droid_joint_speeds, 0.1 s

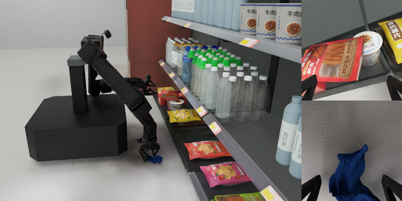R joints -45 34 108 -58 17 36 0, 327 -301 -65, -1 0 -100, 78 63 -1, 84. L joints -5 -12 -4 105 -7 -3 -32, 435 235 218, 92 1 -38, -12 -94 -33, 99. Camera 142 -1757 858, 12 93 -34, 99 -13 0

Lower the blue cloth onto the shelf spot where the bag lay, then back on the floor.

[0.00, 0.03, 0.00, -0.10, -0.03, 0.03, 0.10, 0.21, 0.00, 0.00, 0.00, 0.00, 0.00, 0.00, 0.00, 0.01]
